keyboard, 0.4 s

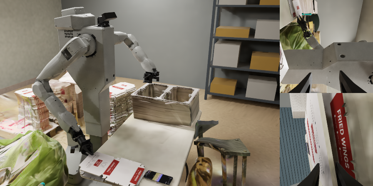R -317 950 1423, 60 40 -69, -29 91 29, 23. L 40 659 2143, -48 0 -88, 1 -100 0, 40. Camera 997, 0 34 94, 100 0 0

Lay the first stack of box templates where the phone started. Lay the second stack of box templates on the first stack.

R> a17 f4 w22 L> d1 r1
